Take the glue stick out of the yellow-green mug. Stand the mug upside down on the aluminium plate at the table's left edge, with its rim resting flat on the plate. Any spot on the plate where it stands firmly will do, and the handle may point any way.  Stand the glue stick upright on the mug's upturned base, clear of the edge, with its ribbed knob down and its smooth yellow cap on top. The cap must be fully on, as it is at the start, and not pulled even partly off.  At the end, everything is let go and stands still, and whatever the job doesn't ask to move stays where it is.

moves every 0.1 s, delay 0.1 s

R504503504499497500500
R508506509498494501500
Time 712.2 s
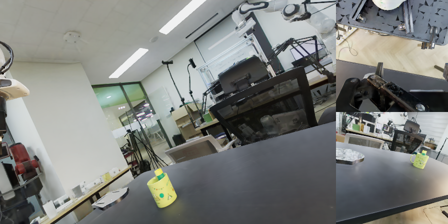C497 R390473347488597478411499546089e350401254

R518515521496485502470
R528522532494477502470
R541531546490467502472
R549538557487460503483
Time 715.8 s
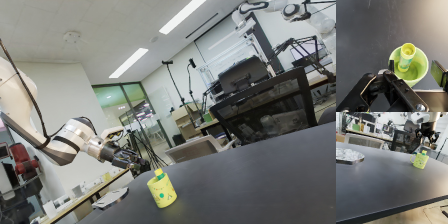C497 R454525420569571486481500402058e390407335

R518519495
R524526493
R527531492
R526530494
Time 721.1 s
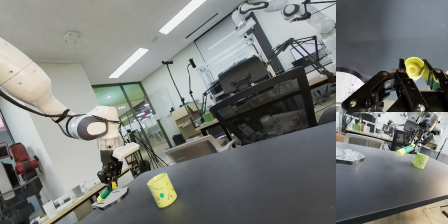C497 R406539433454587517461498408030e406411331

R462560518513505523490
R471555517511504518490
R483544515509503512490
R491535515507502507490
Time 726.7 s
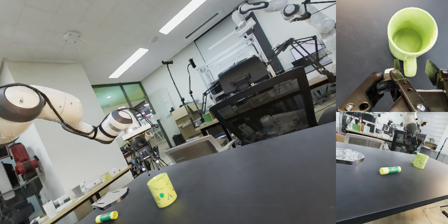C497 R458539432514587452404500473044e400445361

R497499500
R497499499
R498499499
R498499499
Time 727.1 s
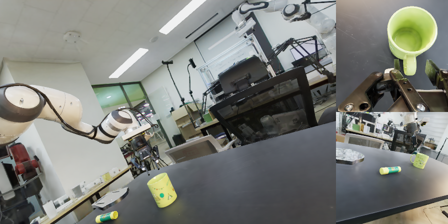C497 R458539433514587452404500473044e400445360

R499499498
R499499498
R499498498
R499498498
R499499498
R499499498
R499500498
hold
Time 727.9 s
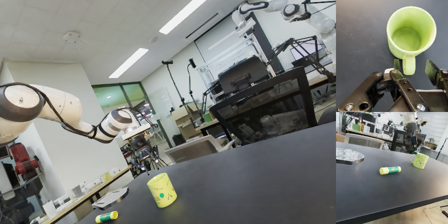C497 R457538432513587453404500473044e400445360

hold
hold
hold
hold
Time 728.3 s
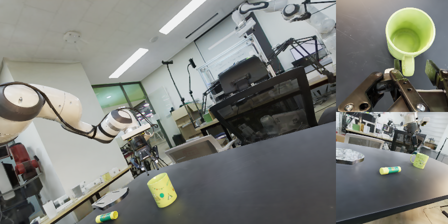C497 R457539432513587452404499473044e400444360

hold
R500503501
R500505501
R500512501
R500519501
R500527502
R501534503
R502536504
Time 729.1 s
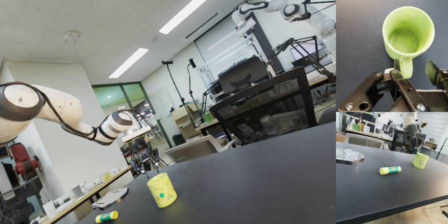C497 R456543431512587451404498472044e400445360

R502536505
R503530506
R504523507
R505517507
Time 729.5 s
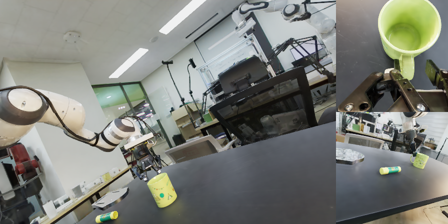C497 R455550430512586451404498472044e400447361

R505513508
R505510508
R505509508
R505509508
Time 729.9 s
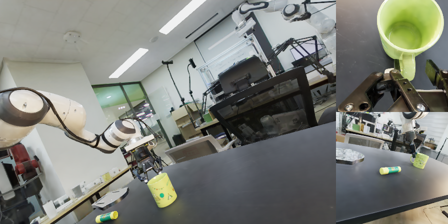C497 R455551430512586451404498472044e400448361

R505509508
R505509508
R505508507
R504506506
R504503504
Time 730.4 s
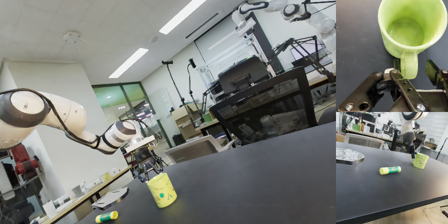C497 R456553431513587452404499473044e400449362

R503501503
R501499502
hold
R499498499
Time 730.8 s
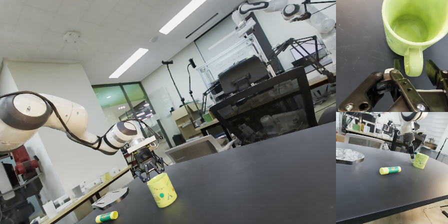C497 R457554432513587453404500473044e401451362

R499499498
R499499498
R499499498
R499499498
R499499498
R499499498
R499499498
R499499498499500500460
R499499498499500500460
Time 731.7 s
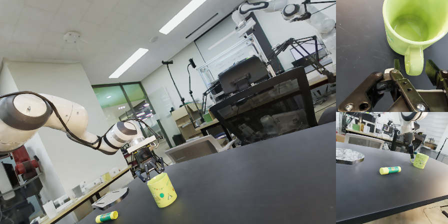C497 R457554432513587453404500473042e401451362

R499499498499500500460
R499499499499500500469
R499499500500500500479
R499499500500500500484
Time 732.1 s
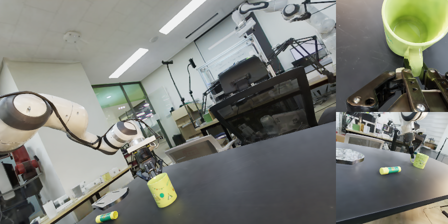C497 R457554432513587453404500473017e401451362

R499499500500500500484
R499499500500500500484
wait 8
R500495500
R500491500
R499480500503498501490
R498468500506496502490
R494455501513492505490
R489447501519487507490
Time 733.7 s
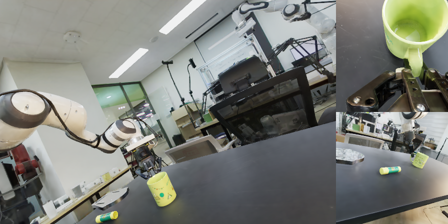C497 R457549434514589456404501471017e400445360

R481445499526482512490
R473446495530479516490
R467453491533477519490
R464461487533476521490
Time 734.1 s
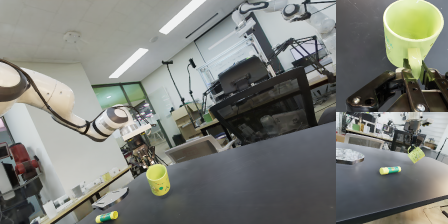C497 R453535439508598483411499454017e400426349

R463472488533475522490
R464480491533475522490
R466487495533476523490
R468491499532476524490
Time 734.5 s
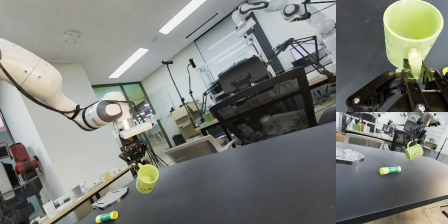C497 R441529438481597513426494433017e404413335

R471494502530477525490
R474495506529478526490
R476500509527478529490
R478504512526478531490
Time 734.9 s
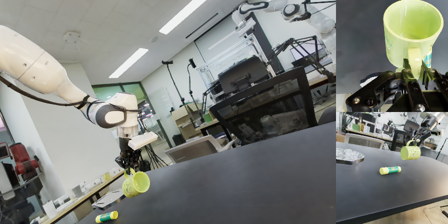C497 R430529436450582528445495417017e413415329

R485510516523480530490
R491515520520483529490
R498517521516488523490
R502517521513492518490
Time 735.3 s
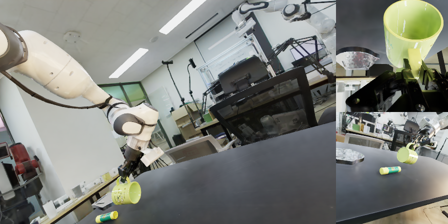C497 R423535435424560525465494407017e425426331

R506512520511496512490
R507506517508499507490
R510501513507500503490
R511502510506501500490
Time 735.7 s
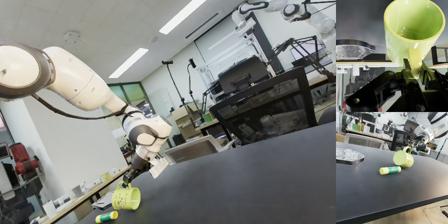C497 R421539438418551525469495405017e431437333

R511502508505501500490
R510502507505501500490
R510502507505501500490
R510502507505501500490
R510502506505501500490
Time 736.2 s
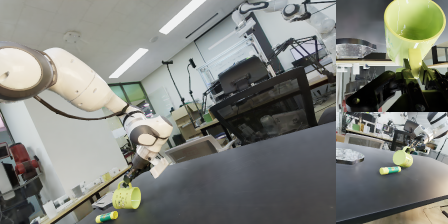C497 R422539439418551525469496405017e432438334

R509502506504501500490
R507502504
R504502503
R502502502
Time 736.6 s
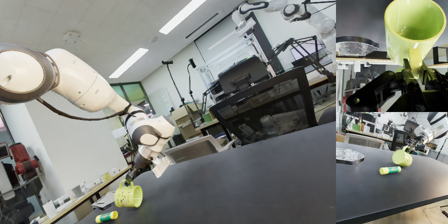C497 R424539440417549527468500405017e432439334

R500502501
R499502500
R499502500
R499502500
R499502500
R499502500
R499502500
R499502500
R499502500
R499502500499501499520
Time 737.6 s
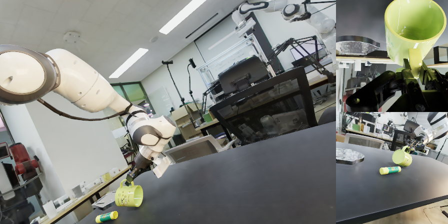C497 R424539440417549528468500405017e433440333

R499502500499501499520
R499502500499501497520
R497499498498499496512
R497495497495499490500
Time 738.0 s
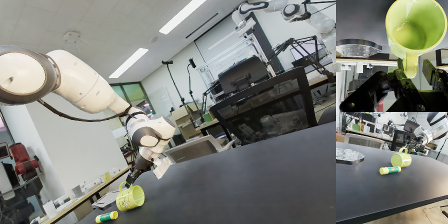C497 R424541441419551529467500406036e432439334

R497494496493499483500
R496492494489499475500
R494489491486499469500
R493487490484499465500
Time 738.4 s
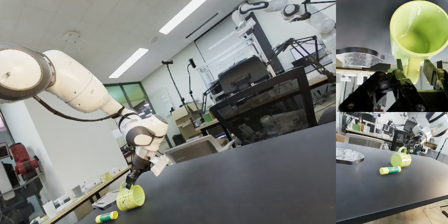C497 R423543444430566526467503406038e426433336

R494486488484500463500
R495487486484501463500
R496488485484502463500
R498490485485502464500
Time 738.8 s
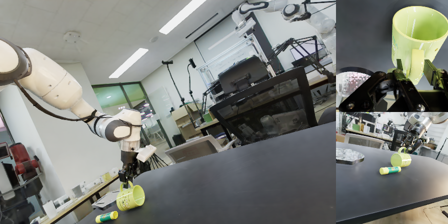C497 R421542445459590515470502405038e411422340

R499490486485503464500
R499491488486504464500
R499491490487504464500
R499491492488504464500
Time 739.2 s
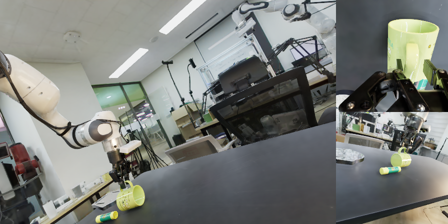C497 R419542443494600502471500404038e396416343

R500492493488504464500
R501492493488505464500
R502492492487505464500
R504492495488505463500
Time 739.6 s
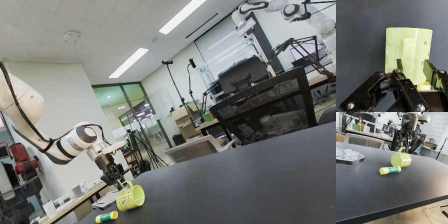C497 R416541442528595491472499404038e383417347

R506493500488505462500
R507494504489505462500
R507495507490505463500
R509494508492505465500
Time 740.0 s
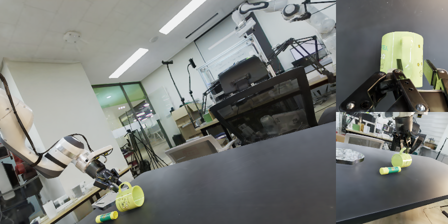C497 R414541440558579480472497404038e372422353

R510494509493505467500
R512492508495505472500
R512491508497504476500
R512490508499504482500
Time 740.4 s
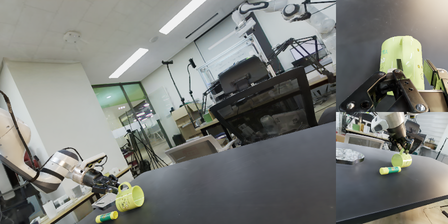C497 R413542441575560475471495404038e363431359

R511489506500504486500
R510488505501504489500
R509487504502504491500
R508487503503504492500
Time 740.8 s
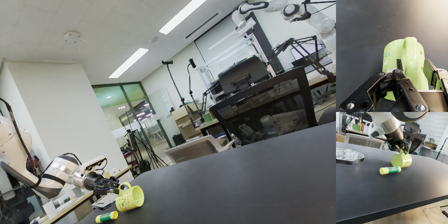C497 R414542442579555474471495404038e361436361

R507487502503504493500
R505491501502503494463
R503495501501502496463
R501499500500501498466
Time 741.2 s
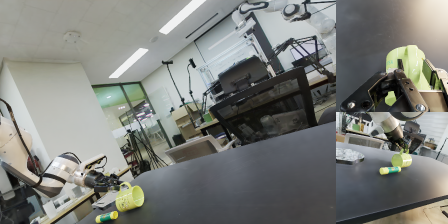C497 R416539442581552473469499405030e361437361

R500501500500501499476
R500501500500500500484
R500501500500500501484
R500502500500500501484
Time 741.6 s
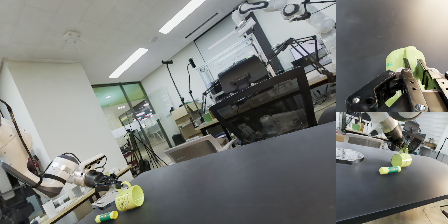C497 R416539443582550472468500405017e361438362

R500502500
R500501500
R500501500
R500502500
R500501500
R500501500
R500501500
R500501500
hold
R500497500
R500493500501500502490
R498484502502502505490
R497476504503503509490
R491467510506506516490
R487461516508508523490
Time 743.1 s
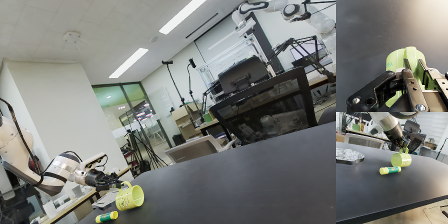C497 R416537444578555470464501407017e363436361

R481461524512510530490
R478464530515511534490
R476470534518511536490
R474475536519512536490
